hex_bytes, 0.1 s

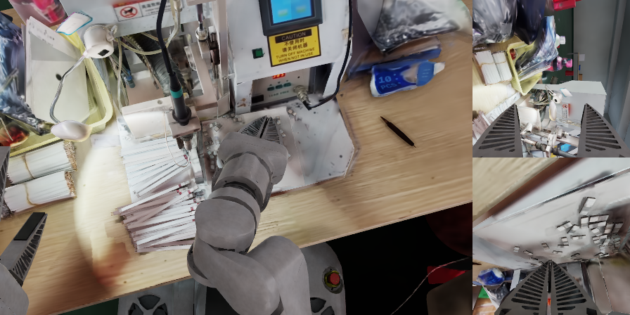R 52 778 338, 21 64 73, -96 -1 28, 1. L -257 556 157, 2 34 94, -1 -94 34, 119. Camera 798, 0 94 33, 100 0 0

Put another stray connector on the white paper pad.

800800800800800800E72800800800800800800028
